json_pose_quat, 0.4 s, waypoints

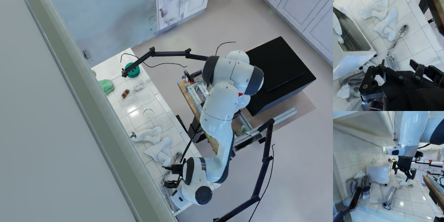R 442 277 151, 14 -31 -94, -87 42 -27, 88. Camera 523 327 1351, -17 -33 -93, -89 46 0
{"arm": {"position": [0.442, 0.277, 0.151], "rotation": [0.022, 0.509, -0.843, 0.172], "gripper": 0.088}}

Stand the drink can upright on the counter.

{"arm": {"position": [0.490, 0.335, 0.093], "rotation": [0.088, 0.660, -0.722, 0.185]}}
